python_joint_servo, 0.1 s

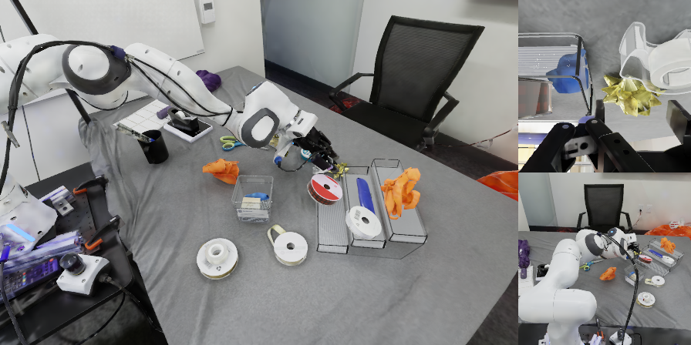R joints 4 81 -39 -61 16 169 39, 825 -333 40, 46 -52 -72, 74 67 -1, 62. Camera 301 -730 599, 38 63 -68, 81 -58 -8
arm.servo_j([0.068, 1.421, -0.683, -1.066, 0.277, 2.955, 0.676])
arm.gripper.move(0.062)

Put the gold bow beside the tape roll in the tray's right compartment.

arm.servo_j([0.047, 1.428, -0.671, -1.064, 0.271, 2.986, 0.657])
arm.gripper.move(0.061)
